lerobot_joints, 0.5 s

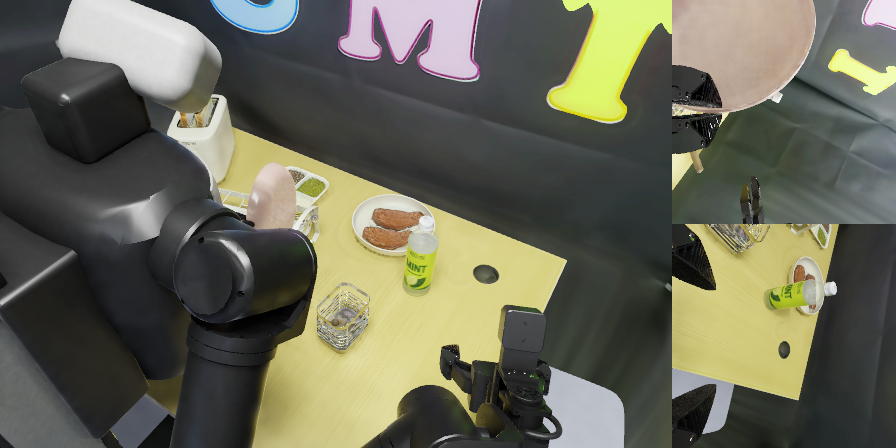R joints 33 -8 -61 -140 -2 43 78, 265 -445 224, 75 30 -58, 39 -92 2, 92. L joints 38 20 7 -132 34 21 -51, 288 64 214, 46 -89 -1, -80 -42 44, 4. Camera -232 -490 924, 60 40 -69, 55 -84 0
{"right_j1.pos": 32.6, "right_j2.pos": -7.8, "right_j3.pos": -60.7, "right_j4.pos": -139.9, "right_j5.pos": -2.5, "right_j6.pos": 42.7, "right_j7.pos": 77.7, "right_grip.pos": 100, "left_j1.pos": 38.0, "left_j2.pos": 19.9, "left_j3.pos": 7.0, "left_j4.pos": -131.9, "left_j5.pos": 34.3, "left_j6.pos": 20.6, "left_j7.pos": -50.8, "left_grip.pos": 4}

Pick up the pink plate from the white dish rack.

{"right_j1.pos": 32.6, "right_j2.pos": -7.8, "right_j3.pos": -60.7, "right_j4.pos": -139.9, "right_j5.pos": -2.5, "right_j6.pos": 42.7, "right_j7.pos": 77.7, "right_grip.pos": 100, "left_j1.pos": 31.0, "left_j2.pos": 26.7, "left_j3.pos": 21.1, "left_j4.pos": -157.6, "left_j5.pos": 53.2, "left_j6.pos": 54.7, "left_j7.pos": -30.2, "left_grip.pos": 0}
